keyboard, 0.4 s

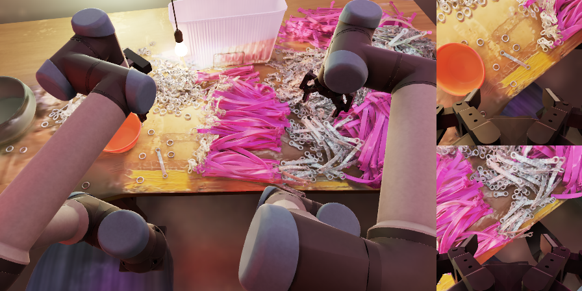R 284 624 501, 1 100 -2, 78 -2 -63, 85. L -266 626 496, 0 100 -1, 76 -1 -65, 85. Camera 942, -2 86 51, 100 2 0

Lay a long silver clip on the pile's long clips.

R> d20 f44 w40 k2 q13 l5
